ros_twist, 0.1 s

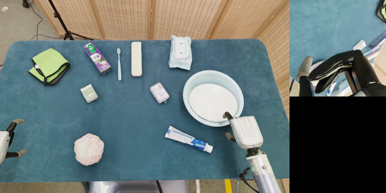R 377 -347 112, 31 36 -88, 90 18 39, 56, tips -20 88 125, -33 135 143, -31 82 86, -44 80 72, -56 85 58. L 325 418 141, 44 -44 -78, 87 1 49, 100, tips 26 62 138, 36 149 138, 39 76 92, 48 77 72, 67 76 67. Camera 221 -25 806, 37 0 -93, 1 -100 1

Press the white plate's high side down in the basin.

right_twist: {linear: {x: -0.044, y: -0.007, z: -0.036}, angular: {x: -0.35, y: 0.40, z: -0.11}}
right_gripper: {position: 0.080}
right_thumb: {thumb_x: -0.006, thumb_y: -0.025, thumb_z: 0.020}
right_index: {index_x: 0.002, index_y: 0.032, index_z: 0.001}
right_middle: {middle_x: 0.000, middle_y: 0.000, middle_z: 0.000}
right_ring: {ring_x: 0.000, ring_y: 0.000, ring_z: 0.000}
right_little: {little_x: 0.000, little_y: 0.000, little_z: 0.000}
left_twist: {linear: {x: 0.000, y: 0.000, z: 0.000}, angular: {x: 0.00, y: 0.00, z: 0.00}}
left_gripper: {position: 0.100}
left_thumb: {thumb_x: 0.000, thumb_y: 0.000, thumb_z: 0.000}
left_index: {index_x: 0.000, index_y: 0.000, index_z: 0.000}
left_middle: {middle_x: 0.000, middle_y: 0.000, middle_z: 0.000}
left_ring: {ring_x: 0.000, ring_y: 0.000, ring_z: 0.000}
left_little: {little_x: 0.000, little_y: 0.000, little_z: 0.000}
